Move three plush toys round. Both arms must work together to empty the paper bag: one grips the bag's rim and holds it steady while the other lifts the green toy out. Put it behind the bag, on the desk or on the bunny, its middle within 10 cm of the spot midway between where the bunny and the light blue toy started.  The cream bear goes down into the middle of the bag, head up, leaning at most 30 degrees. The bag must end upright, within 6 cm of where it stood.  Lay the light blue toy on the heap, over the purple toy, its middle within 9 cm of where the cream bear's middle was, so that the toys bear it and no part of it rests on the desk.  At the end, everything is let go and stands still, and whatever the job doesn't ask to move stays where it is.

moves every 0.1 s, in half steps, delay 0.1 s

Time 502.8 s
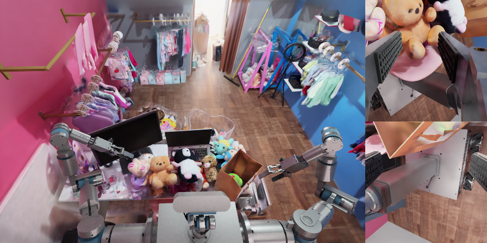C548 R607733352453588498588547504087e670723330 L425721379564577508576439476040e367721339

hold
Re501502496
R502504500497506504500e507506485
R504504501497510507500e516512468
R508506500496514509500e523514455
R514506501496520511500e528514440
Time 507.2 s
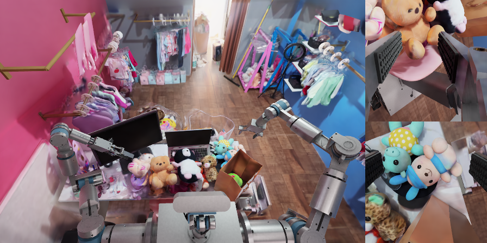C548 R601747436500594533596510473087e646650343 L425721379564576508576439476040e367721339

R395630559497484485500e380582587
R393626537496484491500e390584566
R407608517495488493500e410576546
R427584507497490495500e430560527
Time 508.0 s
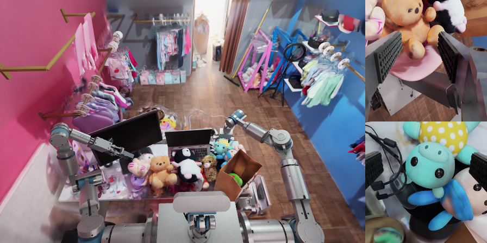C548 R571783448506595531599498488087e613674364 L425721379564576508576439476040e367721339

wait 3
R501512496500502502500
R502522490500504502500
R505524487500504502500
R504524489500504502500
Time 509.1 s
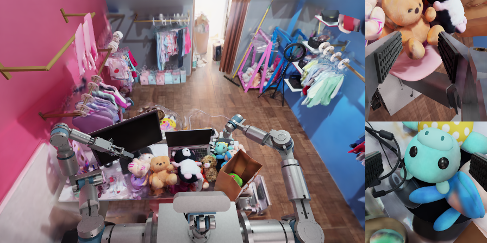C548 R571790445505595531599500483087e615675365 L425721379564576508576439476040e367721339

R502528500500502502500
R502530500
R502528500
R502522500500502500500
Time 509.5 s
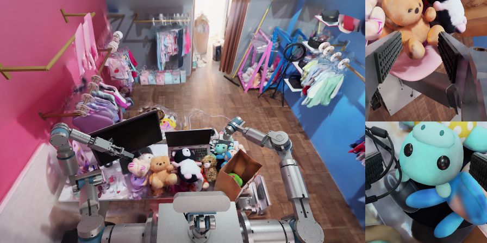C548 R572796445505595531598501481087e615679365 L425721379564576508576439476040e367721339

R502522502
R501524506
R500526508
R500528508
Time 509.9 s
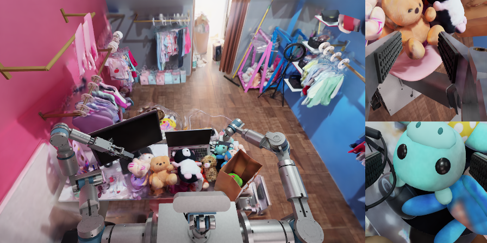C548 R573801446505595531598501480087e614682366 L425721379564576508576439476040e367721339

R501528506
R501526506
R499514504500500500473
R500504500500500500473
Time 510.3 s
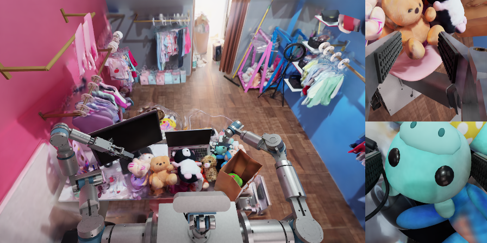C548 R573806448506595531598501480083e613687366 L425721379564576508576439476040e367721339

R500500500500500500484
R500500500500500500485
R500500500500500500485
R500500500500500500485
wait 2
R496454501
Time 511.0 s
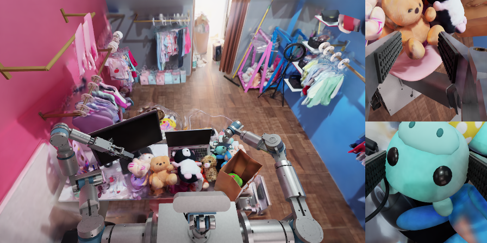C548 R573806448506595531598501480076e613686366 L425721379564576508576439476040e367721339

R491406504
R493392497502494500490
R497396485504488501490
R503398472506484501490
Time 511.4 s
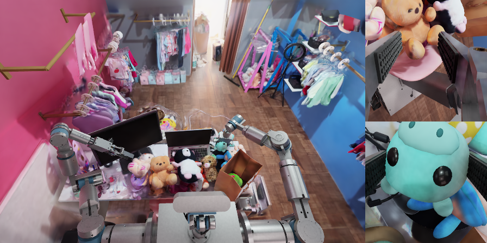C548 R572789447505595532599500483076e616675364 L425721379564576508576439476040e367721339

R506400460508480501490
R508398459508478501490
R506398456508478501490
R509400455508478501490
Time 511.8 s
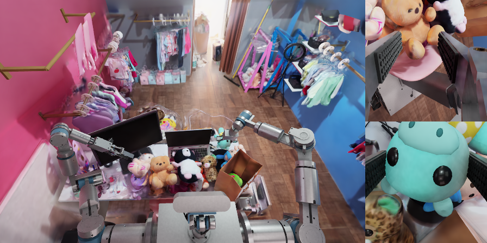C548 R572768438499593536600501499076e629659357 L425721379564576508576439476040e367721339

R506400456508478501490
R504400456508478501490
R507400454508478501490
R507400454508478501490
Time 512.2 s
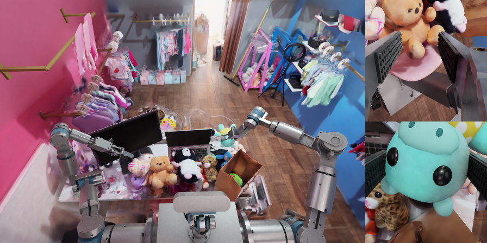C548 R573747427491591540599502517076e641648345 L425721379564576508576439476040e367721339

R506400456510478502490
R507400454509478504490
R505400454508478501490
R505402454508478501490
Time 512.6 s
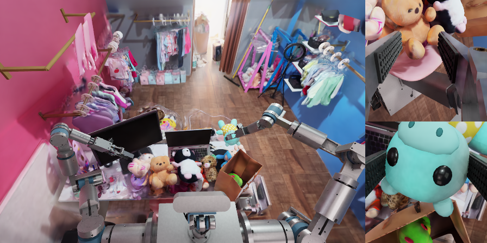C548 R574726417483588543594501535076e652642333 L425721379564576508576439476040e367721339

R505400454507478503490
R503444476504490503490
R501486496
hold
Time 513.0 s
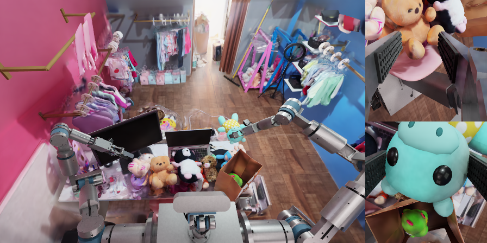C548 R574709410476586545589502546076e658641324 L425721379564576508576439476040e367721339

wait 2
R498500502500498498490e497500504
R489500506501492494490e487498514
R477500512502484488490e472498527
R462500517503476482490e460498541
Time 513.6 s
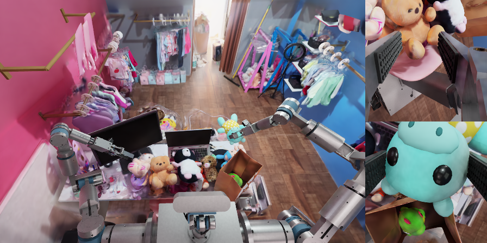C548 R573710411477587544587498549076e656641327 L425721379564576508576439476040e367721339

R450506519502468478490e445500553
R435510518502462478490e433506561
R420516513500458478490e424514565
R407522505499454475490e412522569
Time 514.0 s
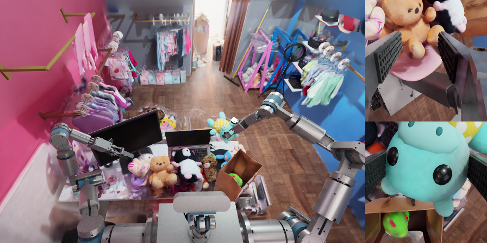C548 R561711415481589540570484570076e644642338 L425721379564576508576439476040e367721339

R399530497496450477490e406530568
R393540486494448480490e400538564
R387546472491446482490e397548558
R386552458487446485490e393554551
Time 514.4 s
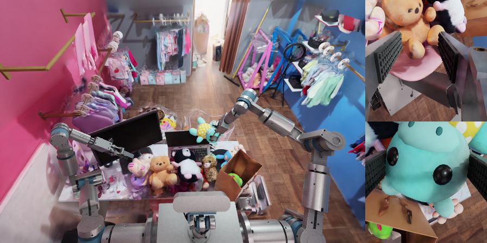C548 R540718414482594530534477591076e623648352 L425721379564576508576439476040e367721339

R388558444484448489490e392560541
R394558435483448491490e396562531
R402558424481450492490e400560522
R411552420480454496490e410558511
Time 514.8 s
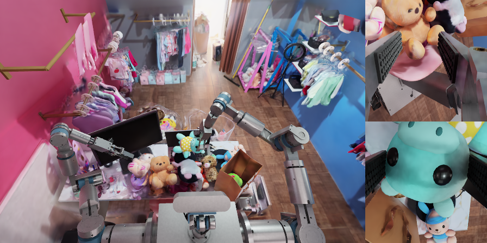C548 R516730402481598512492486599076e601660360 L425721379564576508576439476040e367721339

R426548421480460498490e422554505
R439540425482466499490e433546499
R454532434485472501490e448538496
R465524449489480502490e464528497
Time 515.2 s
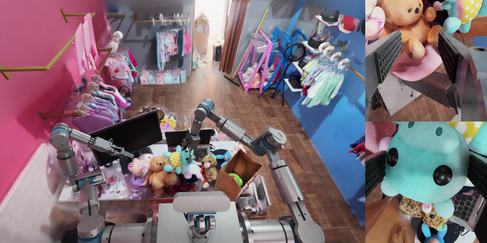C548 R502739386482598494464499593076e585671361 L425721379564576508576439476040e367721339

R481512472494488501490e474514495
R494504489e486504497
R499502496
hold
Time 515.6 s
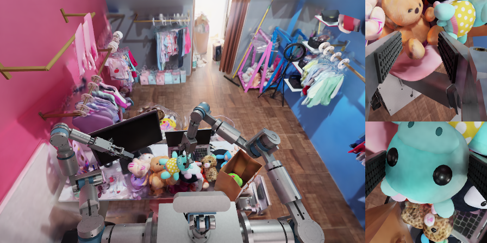C548 R498741381482598488457503590076e582674361 L425721379564576508576439476040e367721339

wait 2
R498512500
R500524500
R500528500
R500528500
R500528500
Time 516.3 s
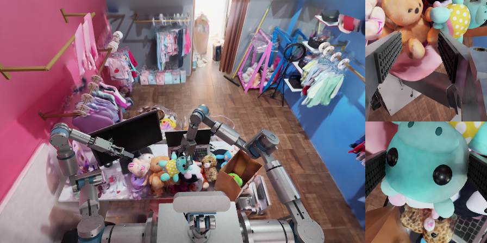C548 R497745380482598488456503590076e582677362 L425721379564576508576439476040e367721339

R500520500
R500508498498500498519
R500500500498500498519
R500500500500500500515
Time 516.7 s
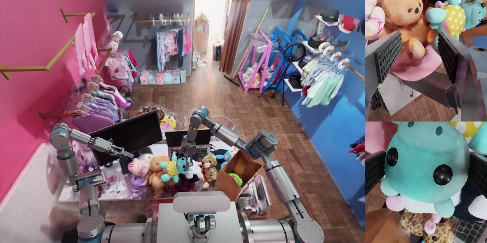C548 R497749380482598487457504590085e582678362 L425721379564576508576439476040e367721339

hold
R507458505
R514416511
R522410514500506500500
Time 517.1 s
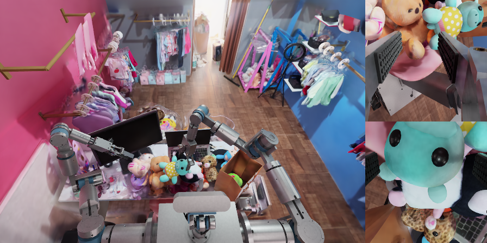C548 R499744381483598487456504590093e582676361 L425721379564576508576439476040e367721339

R528418513500512500500
R536430513500520500500
R545438519500528500500
R547442519502530500495
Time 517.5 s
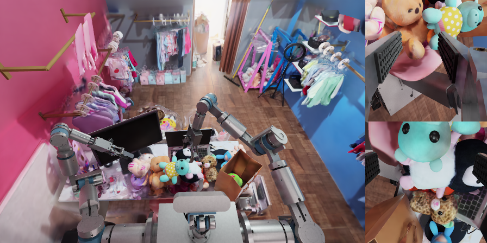C548 R506727384482598489468505595093e585666360 L425721379564576508576439476040e367721339

R548444517502532500495
R550444518500532500494
R550444518500530500500
R526468511500516500500
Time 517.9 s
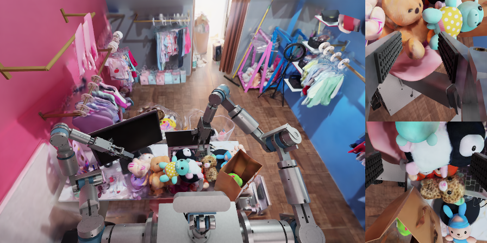C548 R516715388480598494492504600087e594660360 L425721379564576508576439476040e367721339

R506492503
hold
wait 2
R509500506502502500500e514498501
R538500526506506501500e545492500
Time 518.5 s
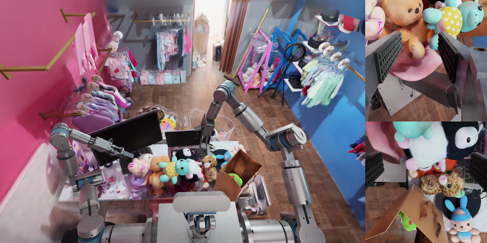C548 R519711389479598496497504600087e598658359 L425721379564576508576439476040e367721339

R577502545510512500500e582486497
R610510552510520500500e614480487
R638520545508524501500e639480474
R658534526502526502500e655484456
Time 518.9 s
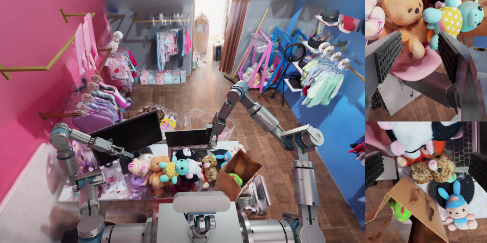C548 R537713397479598504507498600087e616655357 L425721379564576508576439476040e367721339

R665548499495528503500e658490439
R657560469489530506500e653500423
R637568443484530511500e643510411
R610566425481530515500e624518408
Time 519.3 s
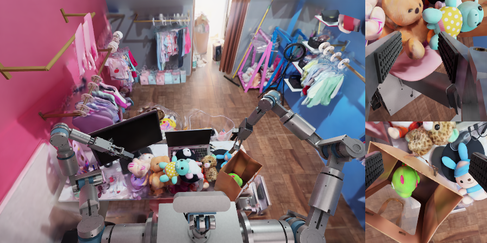C548 R570725395476597503528504596086e648654344 L425721379564576508576439476040e367721339

R580558422481526517500e600522415
R549542434483520515500e570520434
R524524460490512510500e538512460
R507508485497504504500e513504486
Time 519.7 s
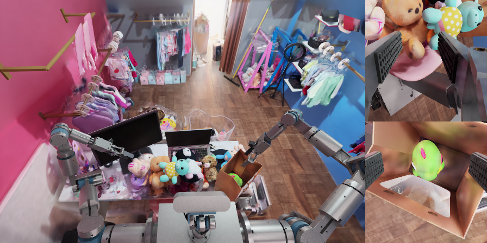C548 R586736380466594496543520588086e668658328 L425721379564576508576439476040e368721339

hold
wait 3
L504500501e502500502
L514500503502506498500e505500505
L528498505505514497500e509498508
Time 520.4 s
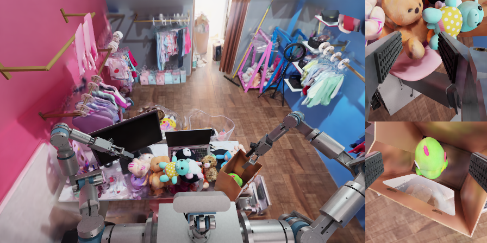C548 R586737379465594495544521587086e669658326 L426721379564576507575439475040e368721339

L542496506505520495500e514498513
L554494506506524491500e519498516
L566492506508528489500e523498519
L576492506509532487500e528496522
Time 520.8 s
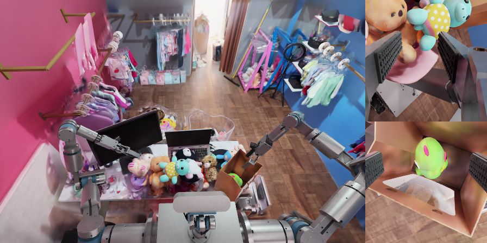C548 R586737379465594495544521587086e669658326 L435721381568573500567437460040e371720342

L584490506511536484500e532496524
L593490505514538482500e536494525
L601492505514538482500e539492528
L606492502514538482500e543490529
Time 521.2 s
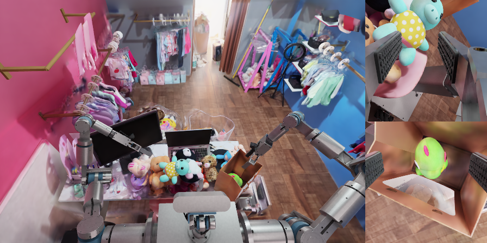C548 R586737379465594495544521587086e669658326 L455719382575565486544436437040e378719347

L610494499514538480500e548490527
L613496497516538479500e550490528
L615500495518536479500e552488526
L615502493518532479500e552486524
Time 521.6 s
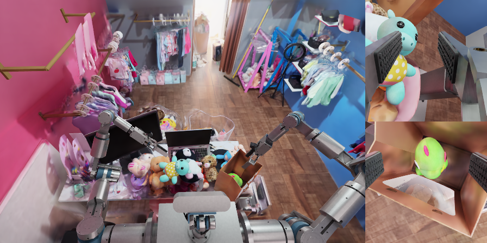C548 R586737379465594495544521587086e669658326 L479718382578556471513441420040e389717353

L616506492518530479500e555484523
L614510491520530479500e557482521
L610516488520528481500e557480521
L606520488521524484500e556480517
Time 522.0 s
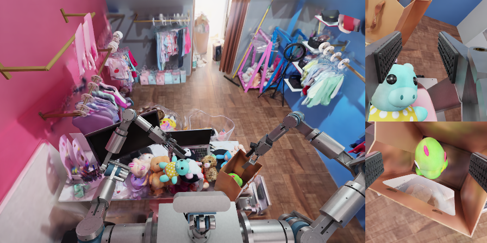C548 R586737379465594495544521587086e669658326 L504720380578549460484455412040e400714358

L602524487521522486500e554480514
L594528485521520486500e555480512
L586530488521518486500e549482509
L580530489521518488500e549480507
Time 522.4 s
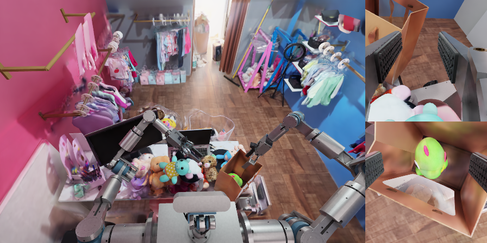C548 R586737379465594495544521587086e669658326 L525726378576547456464474410040e412710361

L571530489520516492500e548482505
L563530492520512494500e540484504
L552528494518510493500e530488502
L542524494515508495500e526490501
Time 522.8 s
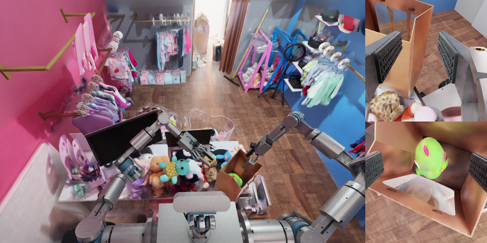C548 R586737379465594495544521587086e669658326 L540733376575549455453491412040e421706362

L533518496513506496500e520492500
L523514498509506496500e516494499
L513508498e510496500
L506502499e504498501
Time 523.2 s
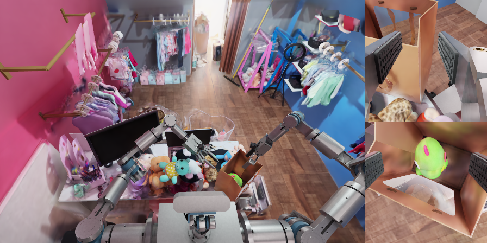C548 R586737379465594495544521587086e669658326 L546737375574550455448500414040e425705362

hold
hold
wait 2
L536526480e519508497
L598576443500502500500e557518490
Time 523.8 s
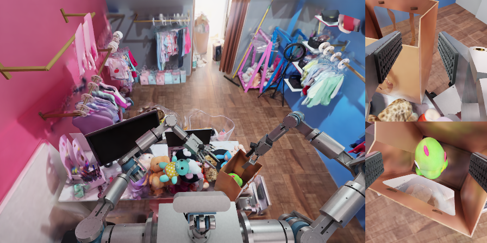C548 R586737379465594495544521587086e669658326 L548738375574550455448500414040e427705362

L606582435e566520486
L551538465e536510493
L510506492
hold
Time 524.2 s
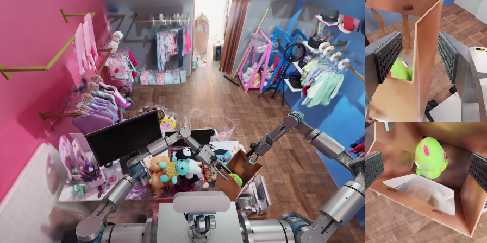C548 R586737379465594495544521587086e669658326 L564749364573550454447500415040e435708361

hold
hold
L500500502502502500460
L500500502502504500460
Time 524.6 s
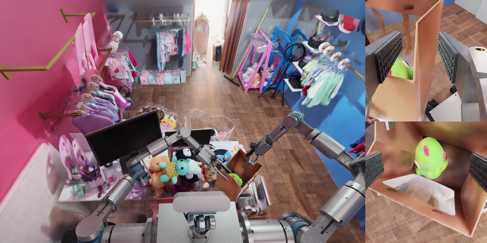C548 R586737379465594495544521587086e669658326 L564749365573550454447500415033e435708361

L500500500500502500474
L500500500500500500494e507514495
Le507512495
hold
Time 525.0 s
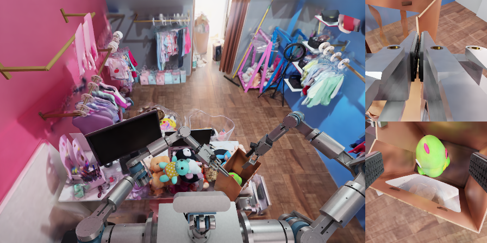C548 R586737379465594495544521587086e669658326 L563750366573551454447500415002e436708360

hold
hold
hold
hold
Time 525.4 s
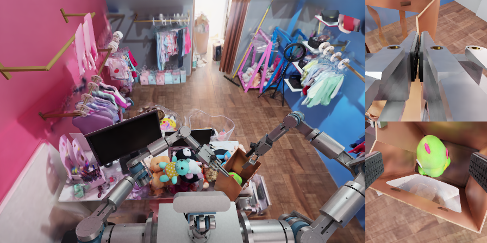C548 R586737379465594495544521587086e669658326 L563750366573551454446500416001e436708360

hold
hold
R496512501e497500504
R485540503500496502500e494498509
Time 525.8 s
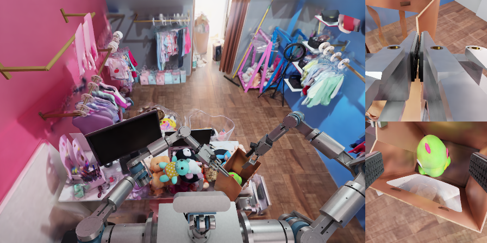C548 R586737379465594496544520587086e669658327 L563750366573551454446500416001e436709360

R475572501500494502500e487496514
R474598497500494502500e484494519
R477612494500494500500e482492521
R486612487500496500500e480492521
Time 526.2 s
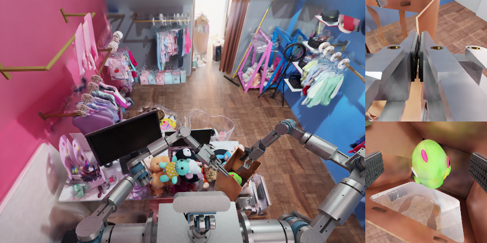C548 R581753380464593495540520589086e667657329 L563750366573551454446500416001e436709360

R495600485502496500500e483492517
R503580486e485494513
R503546493502498498500e490496510
R503518496e495498503
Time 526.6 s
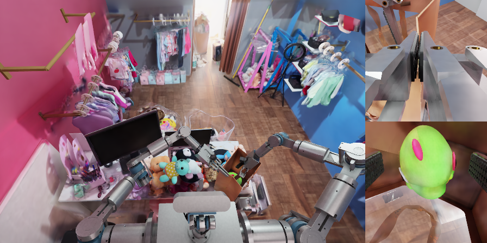C548 R580773377464593495538519590086e663656333 L563750366573551454446500416001e436709360

hold
hold
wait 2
R496510499
R490522498
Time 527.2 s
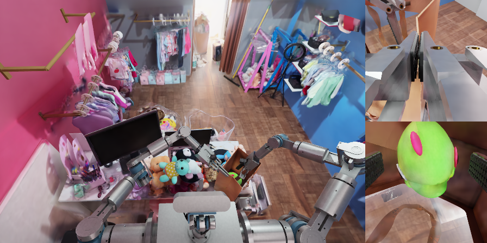C548 R580775377465594496538518591086e663656333 L563750366573551454446500416001e436709360

R490526498
R490526498
R490526498
R490526498
